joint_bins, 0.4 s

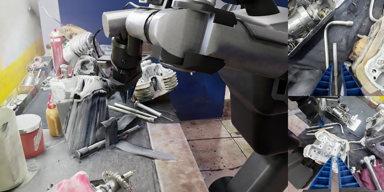R joints 64 -93 -106 -126 53 -81 81, 277 -294 201, 37 32 -87, 66 -75 1, 11. L joints -111 30 -79 -79 -71 -66 -122, 373 -123 45, 5 -33 -94, -65 -73 22, 20. Camera 401 735 432, -9 -91 -40, -100 10 0

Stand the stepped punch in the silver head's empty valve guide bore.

129 116 126 131 129 124 134 25 131 124 126 131 125 133 126 48
